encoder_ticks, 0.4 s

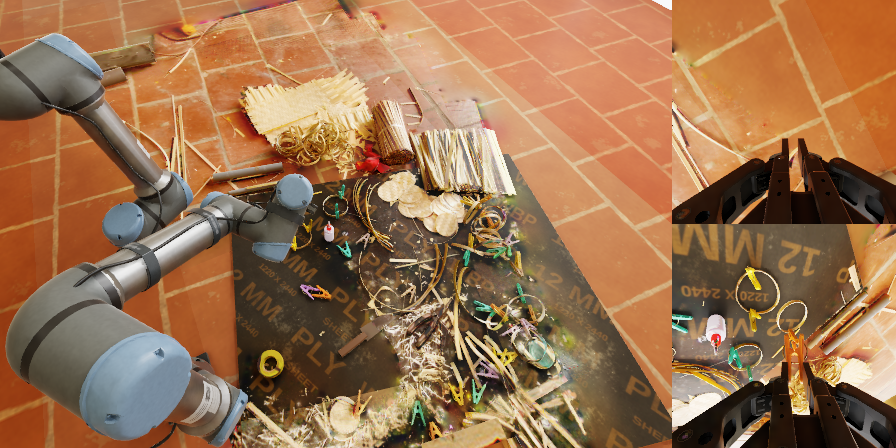R joints -53 -92 -118 -33 109 -170, 474 80 210, 14 52 -85, -54 75 37, 17. L joints 30 -105 -80 -85 90 -121, -183 812 278, 0 0 -100, -86 50 0, 12. Camera 311 -507 1051, 23 47 -85, 89 -45 0
1450,996,706,1674,3284,118,17,2388,854,1137,1076,3076,673,12

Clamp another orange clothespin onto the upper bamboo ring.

1534,902,628,1940,3206,86,0,2388,854,1137,1076,3076,673,11
